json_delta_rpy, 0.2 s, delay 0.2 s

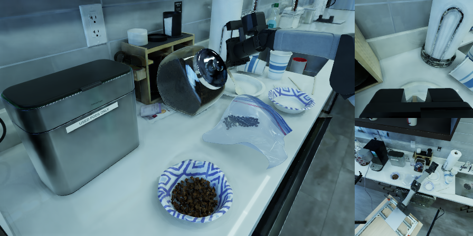R 684 -15 81, 88 -5 -47, -6 -100 1, 8. Camera 13 565 395, 74 -39 -54, -46 -89 0

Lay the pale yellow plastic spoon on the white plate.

{"arm": {"position": {"x": 3.9, "y": -0.2, "z": -14.6}, "rotation": {"roll": 0.0, "pitch": 0.1, "yaw": 0.0}, "grip": 0.05}}
